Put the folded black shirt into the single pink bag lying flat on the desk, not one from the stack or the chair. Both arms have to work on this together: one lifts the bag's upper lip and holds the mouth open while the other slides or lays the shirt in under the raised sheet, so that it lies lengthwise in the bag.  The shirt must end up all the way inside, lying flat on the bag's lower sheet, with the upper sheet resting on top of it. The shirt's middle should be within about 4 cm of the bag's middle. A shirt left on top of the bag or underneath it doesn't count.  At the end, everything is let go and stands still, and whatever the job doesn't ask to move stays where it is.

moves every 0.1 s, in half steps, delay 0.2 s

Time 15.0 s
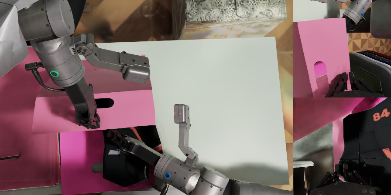C578 R477714275419531549538592505009e610686228 L475678273520587454508452413007e413591248

R453530503e452530495
R459534508501500492492e452526501
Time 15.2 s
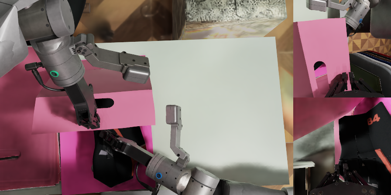C578 R470717276418531549537593504009e604690229 L475678273520587454508452413007e413591248

R459546512500502484492
R467536511499502486492
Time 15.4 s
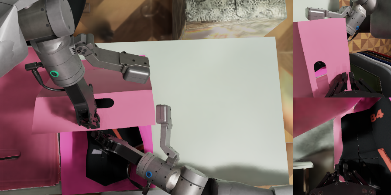C578 R467719276419531549538592505009e600692229 L475678273520587454508452413007e413591248

R471528505502500484492
R473528505502500482492
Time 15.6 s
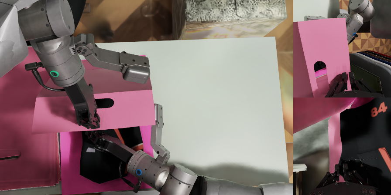C578 R463723277421536550543590504009e595694230 L475678273520587454507452413007e413591248

R474524503502500484492
R480520502501500486492
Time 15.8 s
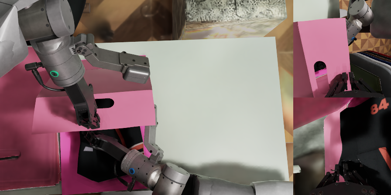C578 R460727278424541550550587504009e590695232 L475678273520587454507452413007e413591248

R486514501501498490492
R488512501503498490492
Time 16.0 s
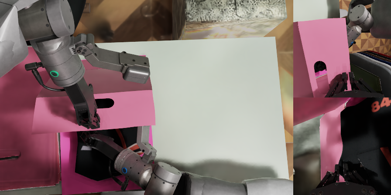C578 R458728279426544551553584504009e587695234 L475678273520587454507452413007e413591248

R490516501503500486492
R488516499501500486492
